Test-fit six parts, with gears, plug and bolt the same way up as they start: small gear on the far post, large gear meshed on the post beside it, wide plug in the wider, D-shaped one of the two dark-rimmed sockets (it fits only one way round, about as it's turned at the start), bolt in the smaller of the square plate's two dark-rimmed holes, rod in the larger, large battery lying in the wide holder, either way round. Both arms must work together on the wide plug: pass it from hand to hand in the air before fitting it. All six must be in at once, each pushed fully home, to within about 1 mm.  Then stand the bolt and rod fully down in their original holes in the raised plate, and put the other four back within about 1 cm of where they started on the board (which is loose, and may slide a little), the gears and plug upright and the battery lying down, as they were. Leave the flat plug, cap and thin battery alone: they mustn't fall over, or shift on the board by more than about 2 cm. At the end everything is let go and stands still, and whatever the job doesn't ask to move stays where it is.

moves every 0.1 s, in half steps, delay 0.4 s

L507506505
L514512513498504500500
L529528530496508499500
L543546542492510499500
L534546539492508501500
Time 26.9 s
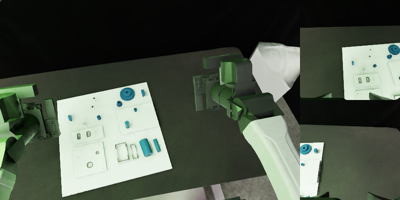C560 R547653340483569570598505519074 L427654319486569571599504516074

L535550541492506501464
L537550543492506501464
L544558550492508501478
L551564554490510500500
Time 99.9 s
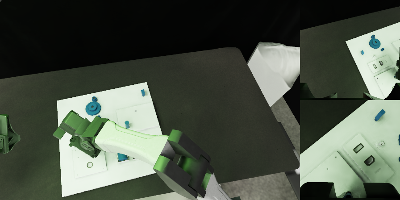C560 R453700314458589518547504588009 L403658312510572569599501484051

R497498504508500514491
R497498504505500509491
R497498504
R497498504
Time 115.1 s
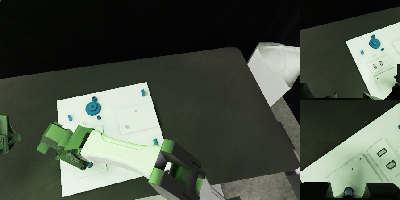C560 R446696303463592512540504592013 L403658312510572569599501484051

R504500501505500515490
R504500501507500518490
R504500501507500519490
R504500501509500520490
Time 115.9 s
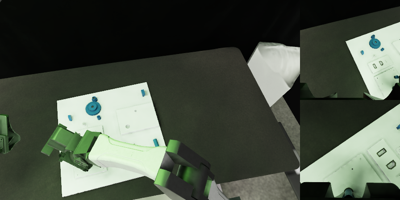C560 R447697303455588515539504592013 L403658312510572569599501484051

hold
hold
R504498501
R504498501
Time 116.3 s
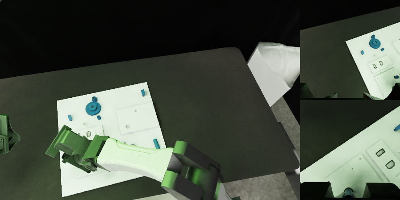C560 R447697302449584518539504592013 L403658312510572569599501484051

R504498501
hold
R502472500503500509490
R502446500506500513490
R502432502507500518521
R502420502507500519521
R500412502507500519520
R497406504508500522500
R497412504509500520500
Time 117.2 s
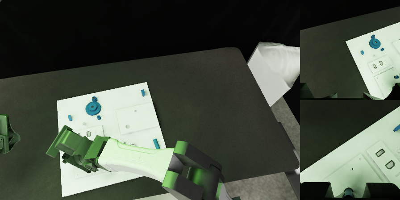C560 R447697302448583518539504592014 L403658312510572569599501484051

R500420502507500518500
R500414502507500518500
R500406502509500520500
R503390507510500524500
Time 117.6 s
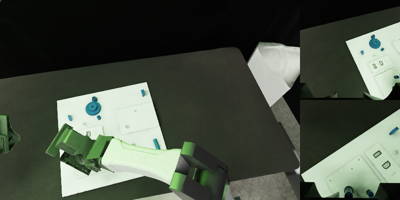C560 R447692302445581520539504592035 L403658312510572569599501484051

R505378509512502526500
R519388528514508527500
R535406545515514527500
R550436564516522525500
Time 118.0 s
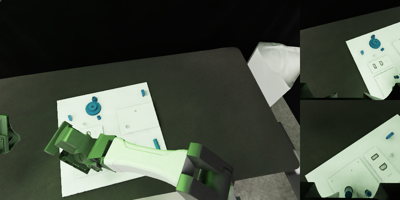C560 R447687302442579521539504592035 L403658312510572569599501484051

R558458583518528524500
R553462589519530522500
R549460588522530524500
R546452585523530529500
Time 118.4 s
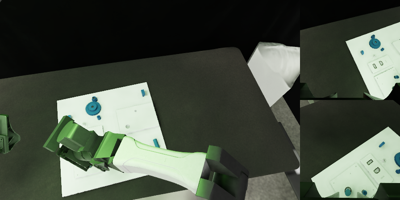C560 R449678303435572524540504592035 L403658312510572569599501484051

R549448588525530529500
R551446592525530529500
R550446596527532529500
R551448592527532529500
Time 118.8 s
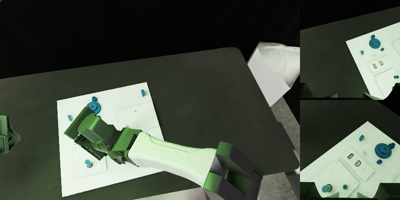C560 R458682314438569536552501586035 L403658312510572569599501484051

R551450590527532529500
R551448590527530529500
R553446591527530529500
R553446593528532527500
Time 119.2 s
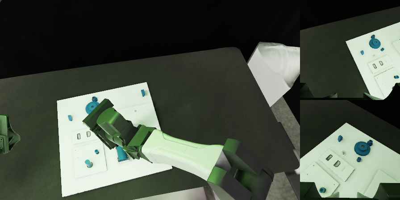C560 R467685326440563550564499577034 L403658312510572569599501484051

R553450591528532527500
R553456589528532525500
R558468587526530523500
R562480588523532520500
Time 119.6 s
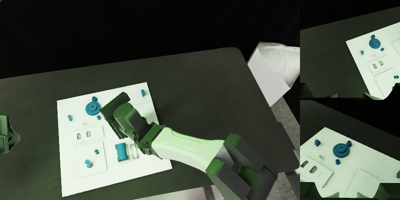C560 R476687339445554564576499565034 L403658312510572569599501484051

R560484584521530518500
R559486582523530518500
R554486573523528518500
R548486563522524516500
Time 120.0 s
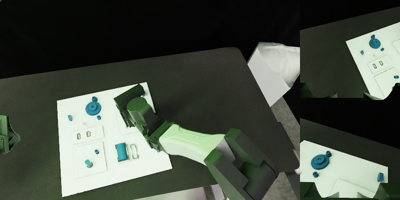C560 R483686350451544575584500555034 L403658312510572569599501484051

R540488552518520515500
R531484542518516513500
R526484535516514513500
R525484529514512511500
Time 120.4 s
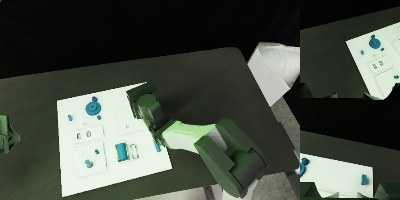C560 R492692362461536585591501542034 L403658312510572569599501484051

R522482522511510508500
R521482518511508506500
R520484516509506506500
R518488513509506506500
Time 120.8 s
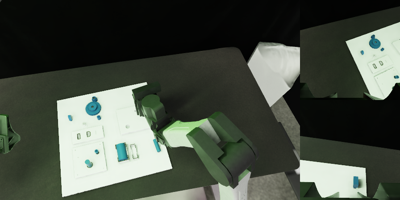C560 R494695366464532588593503537034 L403658312510572569599501484051

R518488511507506505500
R518486511508506503500
R516480511508506503500
R516476511508506503500
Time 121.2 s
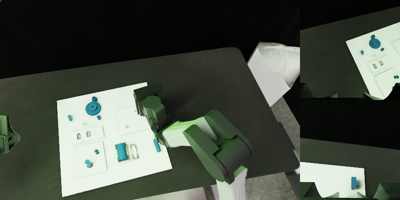C560 R495697367465530589593503536034 L403658312510572569599501484051

R516474511508504503500
R517474509508504503500
R517476509506504503500
R517476509506504503500
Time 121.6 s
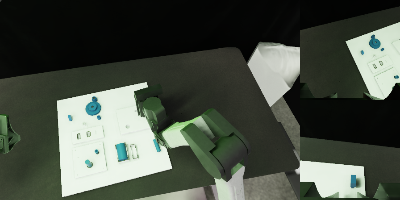C560 R495698367465530589593503535034 L403658312510572569599501484051

R515478509506504503500
R507476505506502503500
R501476504506500503500
R498476502
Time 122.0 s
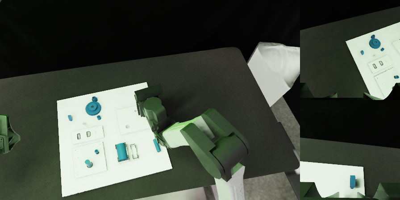C560 R496698368466529589594504535034 L403658312510572569599501484051

R497478504
R498484502
R498494500
hold
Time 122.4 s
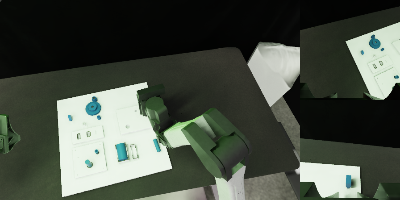C560 R497698368467528590594504534034 L403658312510572569599501484051

hold
hold
hold
hold
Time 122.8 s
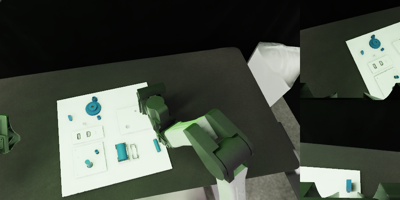C560 R497695369466526591594504534034 L403658312510572569599501484051

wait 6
R499508506
R498514512
R495518517
R494522523
R493526527
R493524527
R494518523
R492514523
R490514525
R489514527
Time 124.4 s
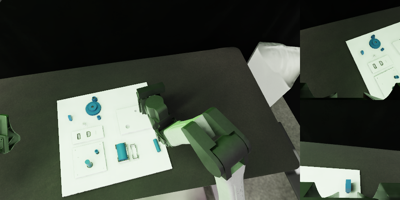C560 R497697370467527591594504533034 L403658312510572569599501484051

R490512523
R493510517
R494506513
R494506513
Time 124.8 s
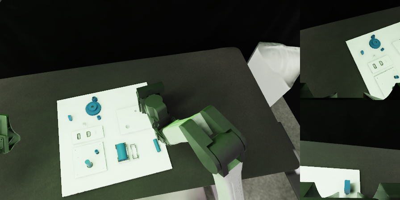C560 R497699372468527591594504533034 L403658312510572569599501484051

R494506513
R494508513
R494506511
R497504506
hold
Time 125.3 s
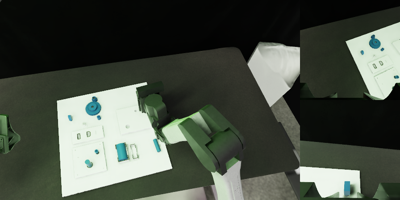C560 R496699373467527591594504533034 L403658312510572569599501484051

hold
hold
hold
hold
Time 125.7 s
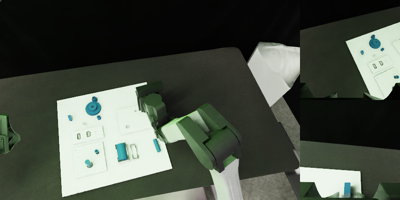C560 R496700374467527591594504533034 L403658312510572569599501484051

R500502502
R498500502
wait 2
R500504498
R500504498
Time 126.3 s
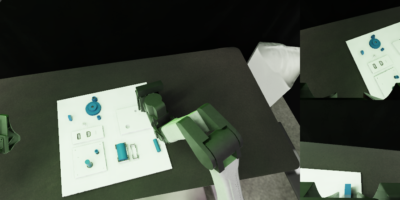C560 R495700374467526591594504534034 L403658312510572569599501484051

R500504498
R500504498
R500504498
R500504498
R500504498
R500504498
R500504498
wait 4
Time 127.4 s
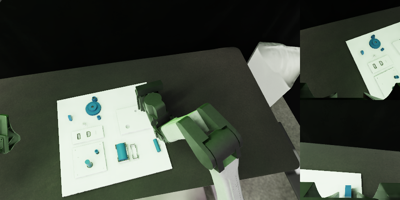C560 R495700375467526591594504534034 L403658312510572569599501484051

R500500500500500500465
R500500500500500500465
R500500500500500500479
R500500500502500500491
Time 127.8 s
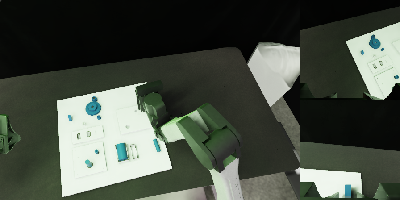C560 R495700375467526591594504534034 L403658312510572569599501484051

R500500500502500500491
R500500500502500500491
R498494500 L506502501498498500477
R498490500 L509502504496496499477
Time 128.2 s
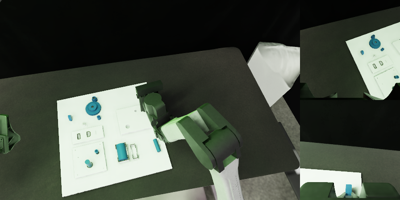C560 R495700375467526591594504534009 L403658312510572569599501484051

R498476498 L523508510494492501489
R498464498 L532512514492488501510
R498444498 L543516520490482500500
R498428498 L545516522488476500500
R494414489 L546512524489472502500
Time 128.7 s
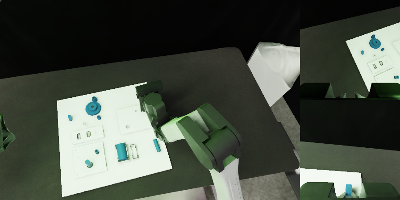C560 R495700375467526591594504534009 L403658312510572568599500485025

R487408479506498503491 L544510526489470502500
R484420454506498503491 L541514523489468502500
R476438429506498503491 L539516523487468502500
R484462432 L521514518492472501500
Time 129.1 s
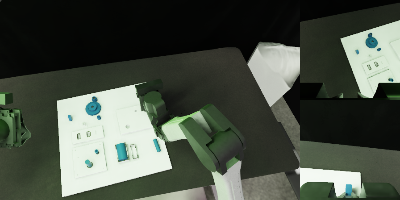C560 R496697374467528590594504534009 L412662315508577563599498489028

R487480427 L519516520490474500500
R493480426502504502491 L520514522492476501500
R494478420504504503491 L522510524491478503500
R484470416505504505491 L532508528494480501500
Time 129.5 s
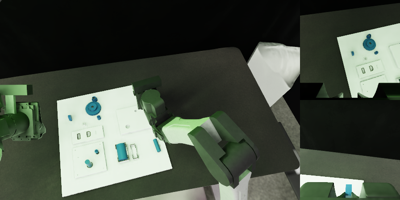C560 R491686367463524590593503537009 L422664319501582558600499499028

R476464419509504508491 L534506528494478501500
R480464431508504510491 L526506523492478501500
R474468439508506512491 L531510522490478500500
R465468443508506512491 L535512520488476500500
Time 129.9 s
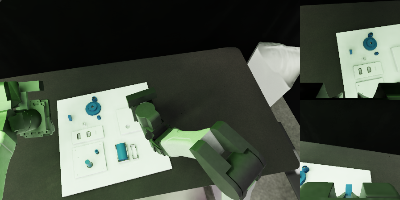C560 R488687355463526589592501538009 L427667322497585553600499508028

R471470456508506512491 L530510515490480500500
R459474458508506512491 L534512516490478500500
R449478465508506512491 L534512516488478500500
R454480476508508512491 L528510515490480500500
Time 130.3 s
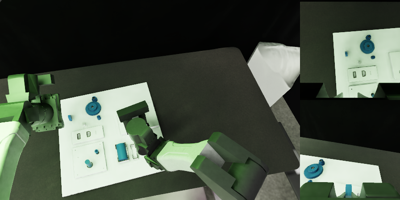C560 R482686345461525589592500540009 L432668326493587550599500515028

R442486471506506511491 L534514516490480500500
R439488469506506511491 L538516513488478500500
R447486476506506511491 L532512514490480500500
R448488472506504511491 L537512511490482500500
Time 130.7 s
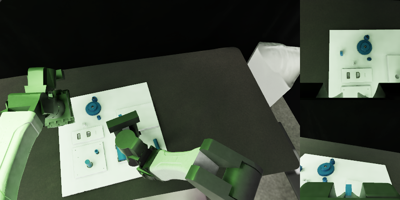C560 R475685337460522589591500541009 L438670329489589544597500523028

R450488475506504511491 L540514505490482500500
R457486480504506511491 L545514498492484501500
R462484483504504511491 L550514493492488501500
R481482491502506511491 L534510490494492501500
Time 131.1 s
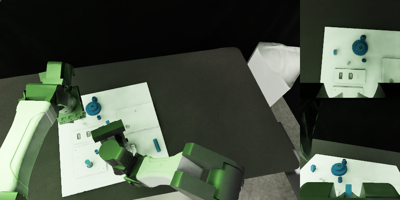C560 R464686332459520589591500542009 L445672332487591539596501529028

R494486499503506509491 L526510492496492501500
R500490500501506506491 L521510494498494502500
R498492500501504506491 L521512494500494502500
R498490500501502506491 L518516493
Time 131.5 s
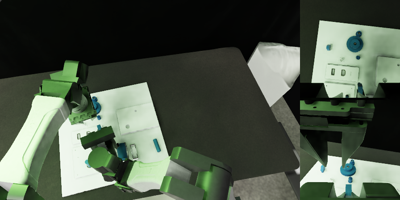C560 R457685328459517589591501542009 L454674331485593535594502534028

R496490497501502506491 L518520493
R496490497501502506491 L513520498
R496490497 L505518505
R496490499 L501520508
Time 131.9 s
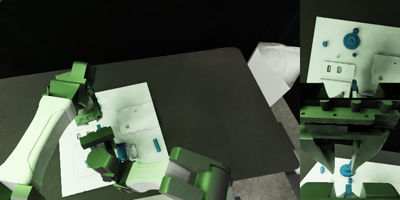C560 R458685329460517590591501541009 L457675330485593535593502536028

R498492500 L501518508
R498494502 L499518508
R500496500 L499516508
L499516506
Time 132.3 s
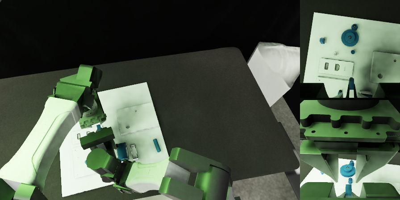C560 R457685328460516590592502540009 L459677330484593534593503536028

L499516504
L497514504
L497514504
L498512502
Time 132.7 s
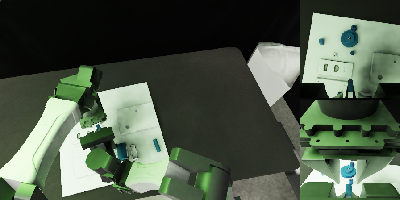C560 R457684329460516591592503540009 L459678330484593534593502536028

L500510500
hold
hold
hold
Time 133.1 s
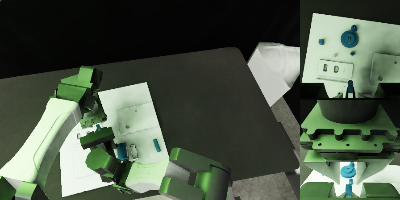C560 R457684329460516591592503540009 L458679330484593534593503537028

hold
hold
L500504502
L499508504
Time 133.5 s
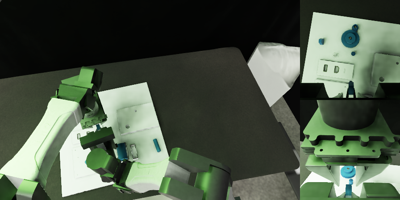C560 R457684329460516591592503540009 L458680330483593534593503537028

L499518506
L497524508
L497520506
L499516508502502498500
L501514508
L498514510
L498510510
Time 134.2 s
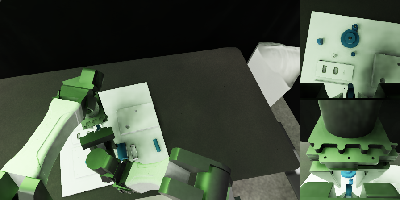C560 R457684329460516591592503540009 L458682331483593534593503537028

L498510510502504498500
L497512508
L495510505
L495506503
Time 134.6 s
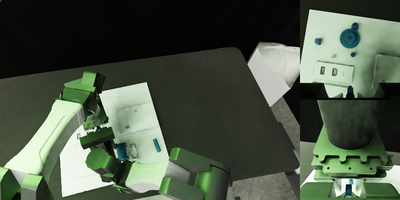C560 R457684329460516591592503540009 L458685332483592534593503537028

L497502504
hold
hold
hold
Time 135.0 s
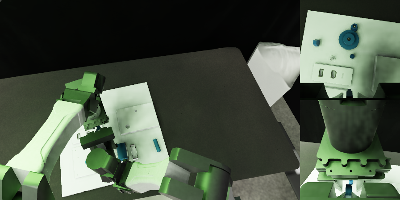C560 R457684329460516591592503540009 L458687333483592535593503537028

L498500500498504498472
L500500500500502498472
L500500500500502500486
L502500500500502500492
L502500500500502500492
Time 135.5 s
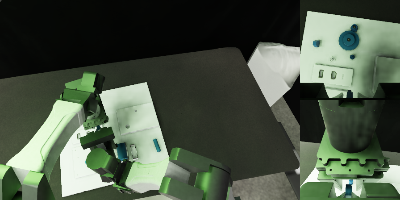C560 R457684329460516591592503540009 L458687333484592535593502536015

L502500500500500500492
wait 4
R500500500500500500519
R498500500500500500519
R498500500500500500518
hold
hold
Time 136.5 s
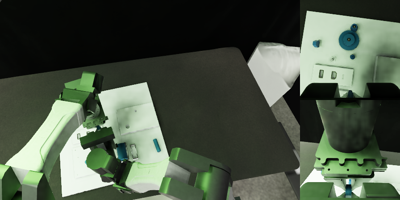C560 R457684329461516591592503539009 L458687333484592535593502536009

hold
R501502496
R504500491
R508494479
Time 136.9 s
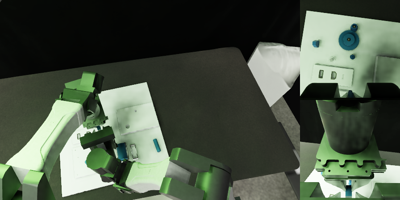C560 R457684328461515591592503539028 L458687333484592535593502536009

R514488468
R525482462
R536480460496502497500
R557482474493504495500 L498498500500500498492
R573484489487504492500 L496498499498502498492
R588490506484502489500 L492502501497504493492
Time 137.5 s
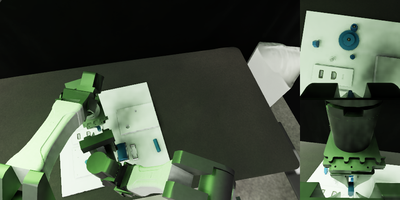C560 R457682325459515590591503541028 L458687333484592535593502536009

R591496514480498484500 L481502503494506489492
R588506522481498482500 L477504504492508486492
R586514521477496482500 L471506505489512482492
R585520515475492479500 L471506503488516478492
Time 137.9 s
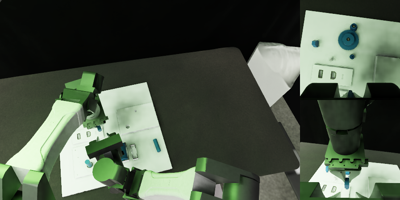C560 R464676319457517589590505543028 L458687333485593535594502535009

R587520513473492479500 L471504501484518475492
R589518512473490479500 L472508499485520473492
R588518509474490477500 L474512497485522473492
R590522508472488477500 L475516492483522473492
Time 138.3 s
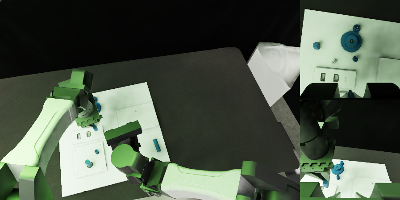C560 R479670323458525587590506542028 L453688334494595531594495534009

R563532499476488477500 L486510489485518479492
R563528499476488477500 L492512490489516482492
R567518502475486479500 L494512491491514484492
R578504506475486481500 L491518494491514482492
